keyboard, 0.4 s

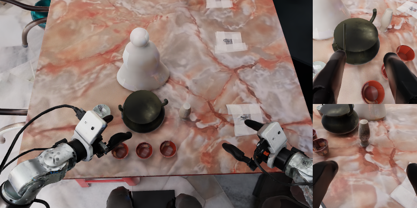R 209 603 187, -63 43 65, 72 1 69, 75. L -97 583 201, 59 54 60, 72 -1 -69, 47. Camera 1059, 0 91 41, 100 0 0

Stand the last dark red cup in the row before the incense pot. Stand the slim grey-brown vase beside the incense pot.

L> a13 r4 j1 z3
